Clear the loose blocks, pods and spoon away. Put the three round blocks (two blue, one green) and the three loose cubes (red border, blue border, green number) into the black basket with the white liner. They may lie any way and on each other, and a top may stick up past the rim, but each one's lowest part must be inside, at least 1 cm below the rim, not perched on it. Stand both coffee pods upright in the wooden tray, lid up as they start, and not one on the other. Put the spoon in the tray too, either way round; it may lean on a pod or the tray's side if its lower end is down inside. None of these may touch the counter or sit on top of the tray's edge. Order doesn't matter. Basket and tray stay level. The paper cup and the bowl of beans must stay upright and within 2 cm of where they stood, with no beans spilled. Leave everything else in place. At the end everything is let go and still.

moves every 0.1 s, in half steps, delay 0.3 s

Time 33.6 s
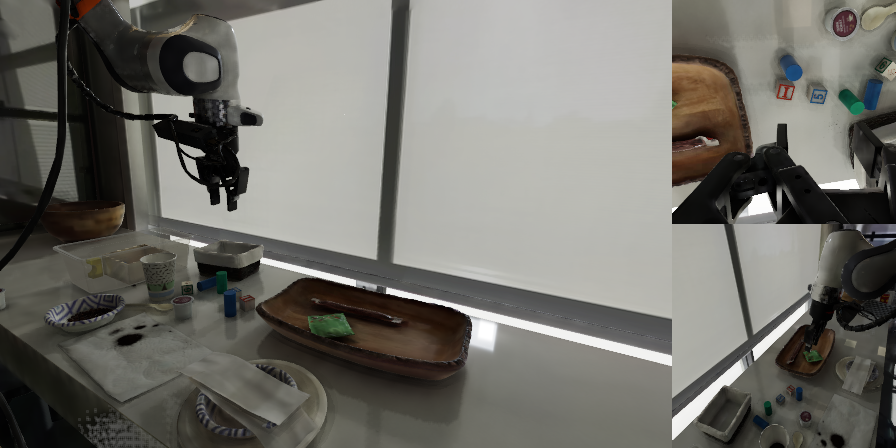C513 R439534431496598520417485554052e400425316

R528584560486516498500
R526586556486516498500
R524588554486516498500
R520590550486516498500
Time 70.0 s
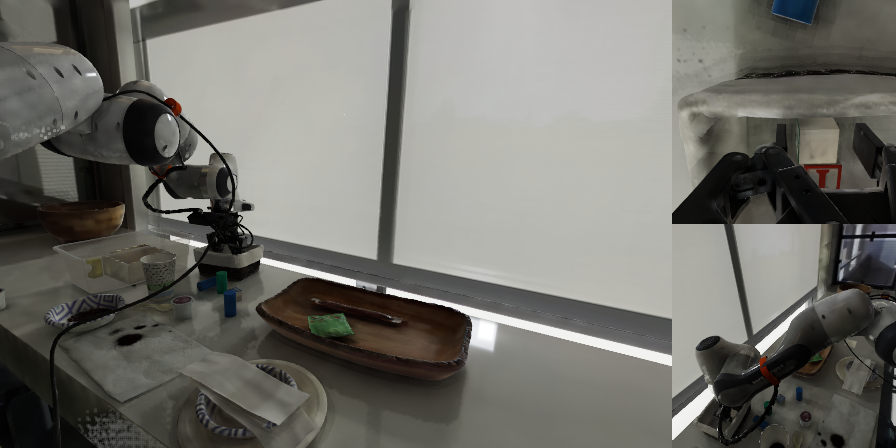C513 R415593507500600502406500534052e407493390

R508396452494474500500
R516426428492460500500
R524450412490450500500
R532474402492446500500
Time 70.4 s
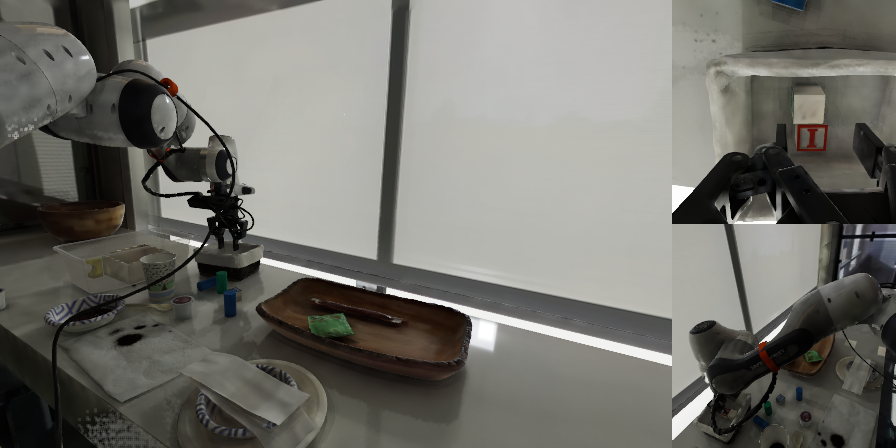C513 R416579508501600505405499532052e407485388

R534488400494442498500
R534500398496442498500
R532504400498440498500
R532506402498440498500
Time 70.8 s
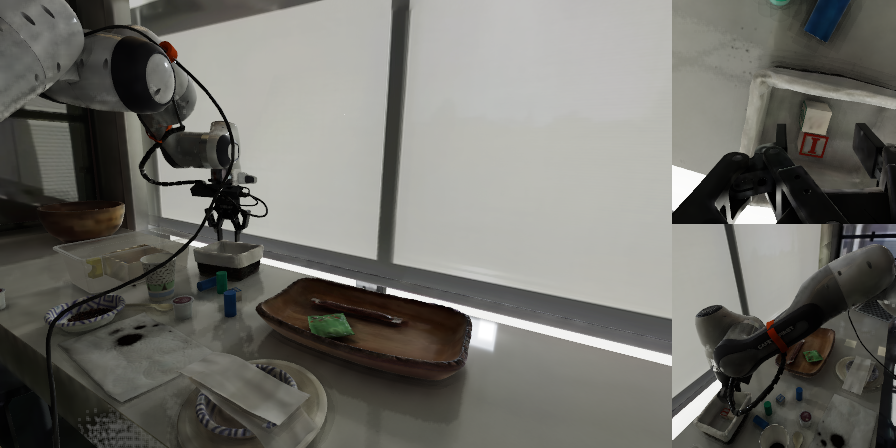C513 R419572500499600502401499512052e409472383

R532506404498440496500
R534506406500440496500
R534506408500440498500
R534508410500440498500
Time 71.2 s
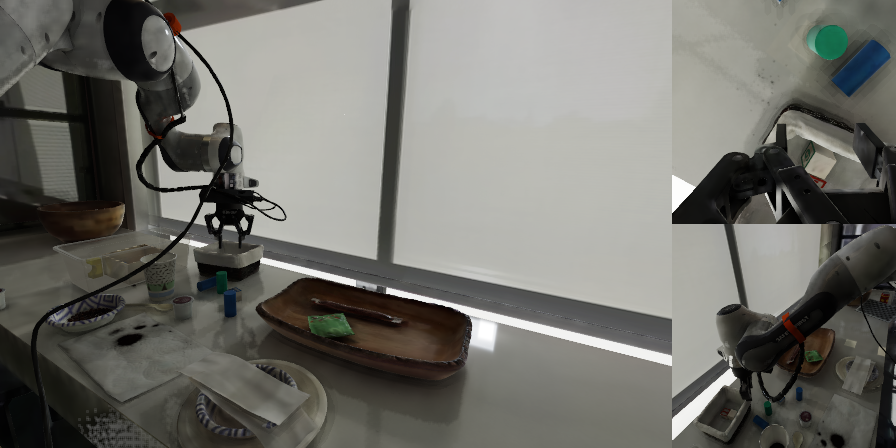C513 R424574488499600501401499484052e413462377

R534508412500442498500
R532512420500444498500
R528512432502450498500
R524512446502456498500
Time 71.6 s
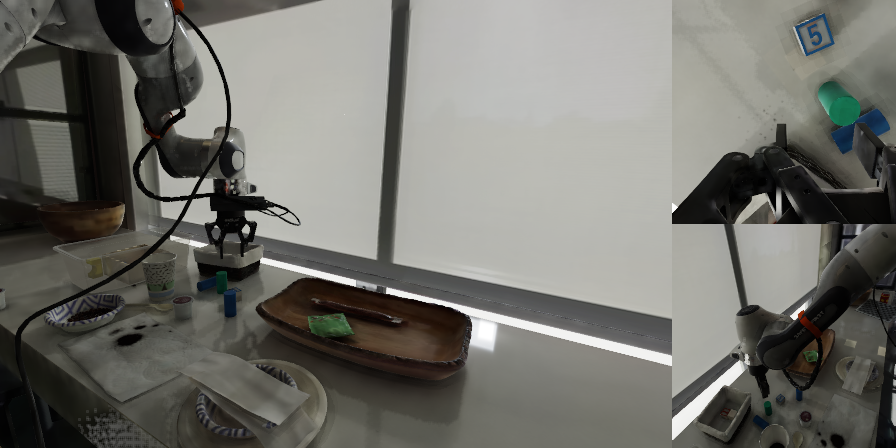C513 R428577475499600500409499458052e417456371

R518504464502470496500
R514504476502476496500
R512504486502480498500
R512506490502482498500
